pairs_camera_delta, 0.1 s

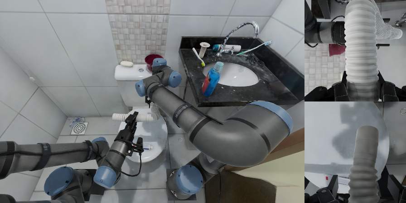R 21 39 844, -6 81 59, 100 6 2, 74. L -85 78 658, 28 -65 71, -2 73 68, 41. Camera 1300, 2 -62 -78

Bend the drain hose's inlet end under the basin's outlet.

R: position x=+4 y=-34 z=-26 rotation rx=+0.9 ry=-0.1 rz=+0.1 grip=+1 | L: position x=+0 y=+0 z=+0 grip=-41
